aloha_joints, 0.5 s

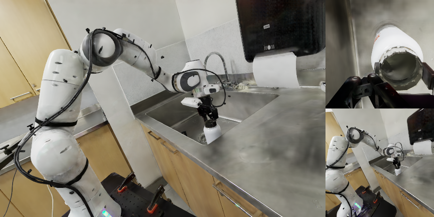R joints -8 34 -7 -104 4 137 7, 625 -168 234, -3 -2 -100, 43 90 -3, 63. Camera -63 -576 659, 66 69 -31, 60 -73 -33
[-0.145, 0.591, -0.119, -1.812, 0.068, 2.382, 0.125, 0.71]

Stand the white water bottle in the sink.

[-0.161, 0.585, -0.110, -1.841, 0.096, 2.422, 0.087, 0.25]
